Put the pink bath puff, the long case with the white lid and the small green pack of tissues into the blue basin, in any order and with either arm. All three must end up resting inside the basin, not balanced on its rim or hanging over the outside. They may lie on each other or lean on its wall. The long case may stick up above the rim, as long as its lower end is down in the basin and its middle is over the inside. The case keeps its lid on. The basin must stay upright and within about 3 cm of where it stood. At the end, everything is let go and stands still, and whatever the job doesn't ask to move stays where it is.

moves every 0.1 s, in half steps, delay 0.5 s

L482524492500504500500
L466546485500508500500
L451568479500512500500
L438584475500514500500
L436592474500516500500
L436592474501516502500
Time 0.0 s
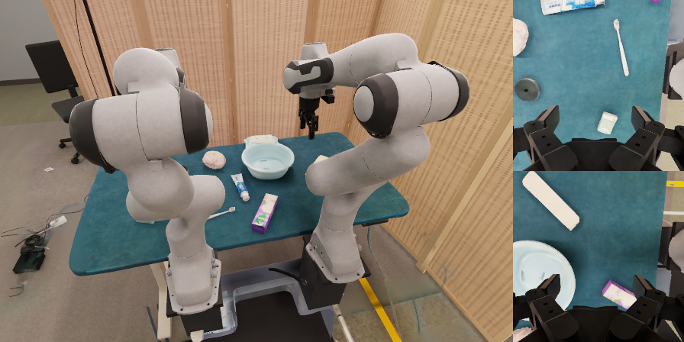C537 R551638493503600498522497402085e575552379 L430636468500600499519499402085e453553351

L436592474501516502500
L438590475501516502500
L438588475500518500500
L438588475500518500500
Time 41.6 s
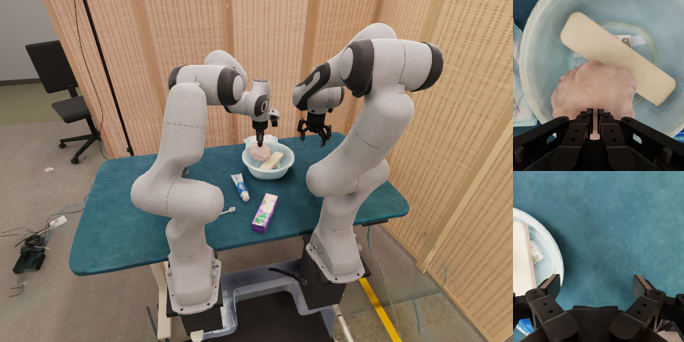C537 R563662513500600500585500447085e575544407 L505686541500600499503499400005e463569443

L500510500502500499521
L500506500502500499512
L500502500502500499505
hold
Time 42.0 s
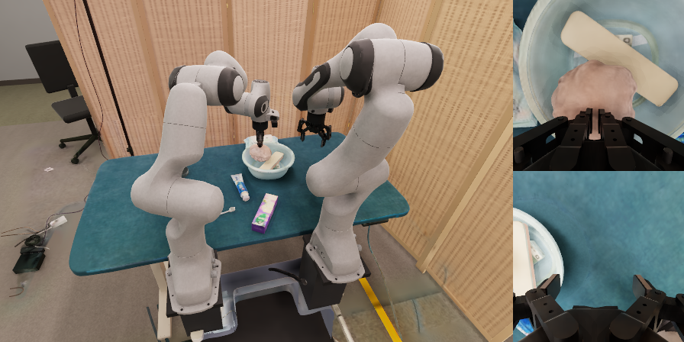C537 R563662513500600500585500447085e575544407 L505686542500600499503499400011e463570444

hold
hold
L499500496
L499500496
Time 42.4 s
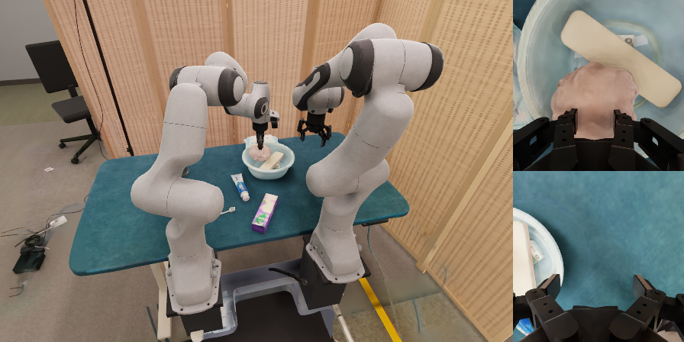C537 R563662513500600500585500447085e575544407 L505688542500600499503499400036e464570444

hold
hold
hold
hold
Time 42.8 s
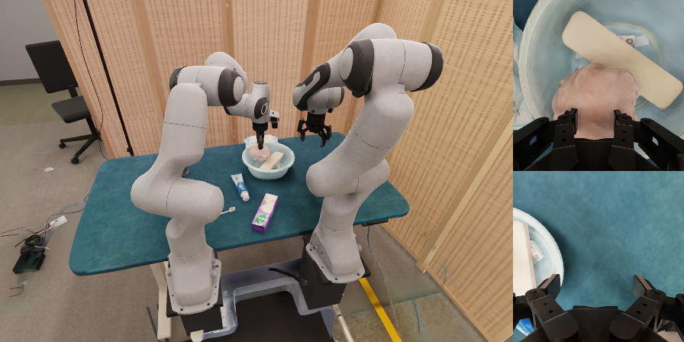C537 R563662513500600500585500447085e575544407 L505688542501600500503500400036e464570444

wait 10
L494456496
L488412492
L472378479498500501540
L455360462496502501540
L433366441496502500540
L419380427494502500538
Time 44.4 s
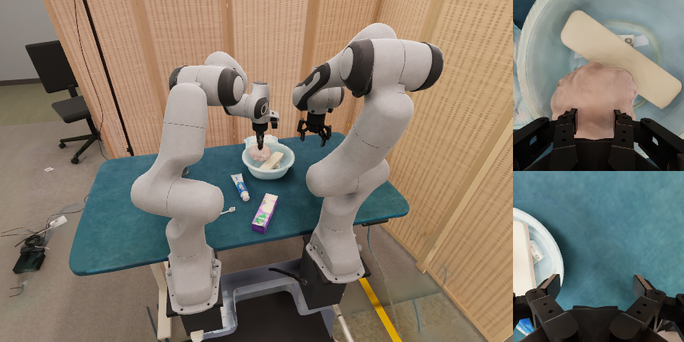C537 R563662513500600500585500447085e575544407 L505687542501600500503500400036e463568443

L429416429493504499530
L446446440493504499522
L471476455492504497513
L490496470492504497506
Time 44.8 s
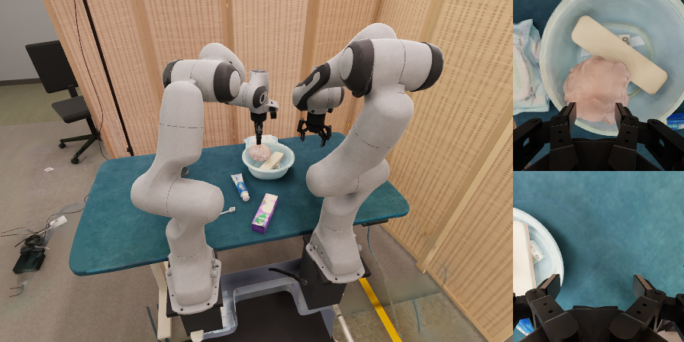C537 R563662513500600500585500447085e575544407 L501669541499600503504503400055e460562435

L499504481492506497500
L502504488492506497500
L503502492494506496500
L504500494494504496500
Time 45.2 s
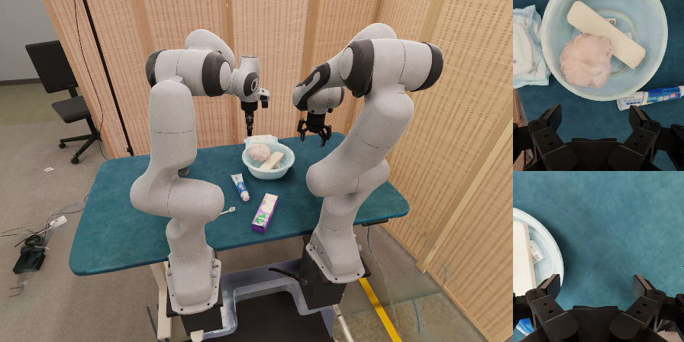C537 R563662513500600500585500447085e575544407 L491658534499600503505503400082e456555426

L502500495495504498500
hold
hold
L503496503
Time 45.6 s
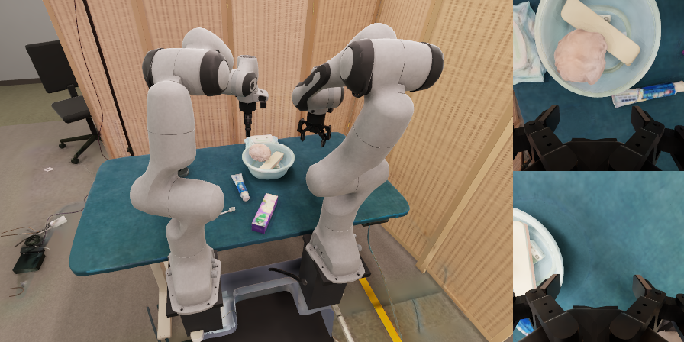C537 R563662513500600500585500447085e575544407 L490658532499600502504502400085e456553424

L503496503
L504496505
L501500504
hold
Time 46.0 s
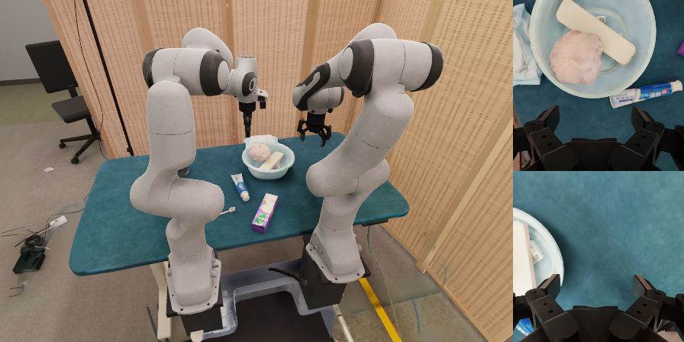C537 R563662513500600500585500447085e575544407 L490658531500600500503500400085e456553424

hold
hold
hold
hold
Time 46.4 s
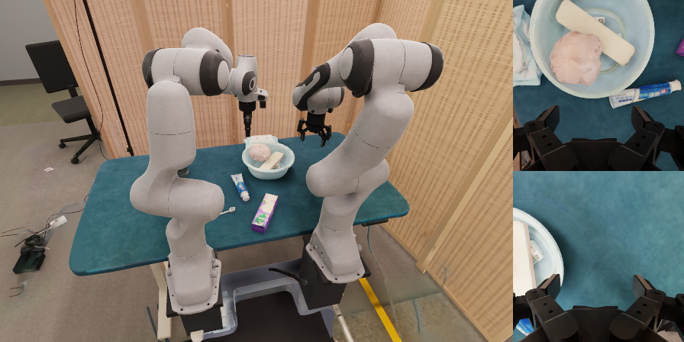C537 R563662513500600500585500447085e575544407 L491657531500600500502500400085e456553424

hold
hold
hold
hold
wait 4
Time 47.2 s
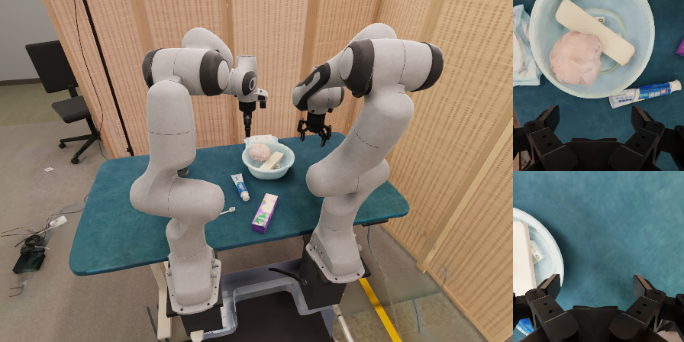C537 R563662513500600500585500447085e575544407 L490658531500600499502499400085e456553424

hold
hold
hold
hold
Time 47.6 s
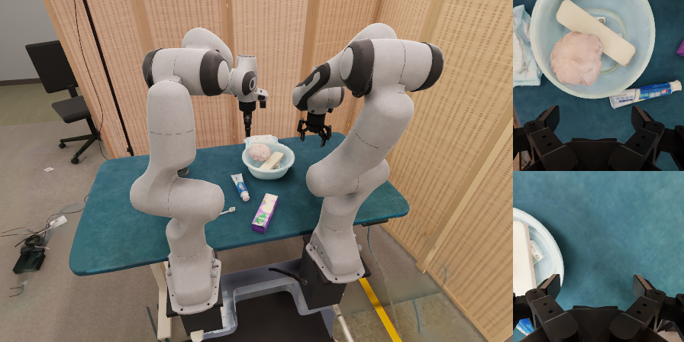C537 R563662513500600500585500447085e575544407 L491658531500600500502500400085e456554424

done
